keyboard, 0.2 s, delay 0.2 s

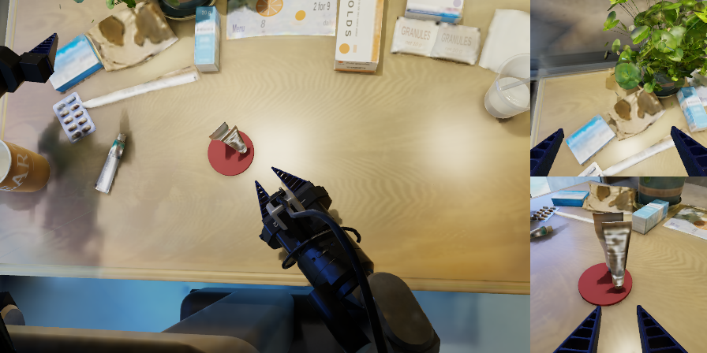R -102 774 101, -59 35 72, 77 0 64, 34. L -432 582 288, 11 59 80, 99 1 -14, 103. Camera 846, -13 98 13, 99 13 0

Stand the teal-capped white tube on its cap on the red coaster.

R> a1 f1
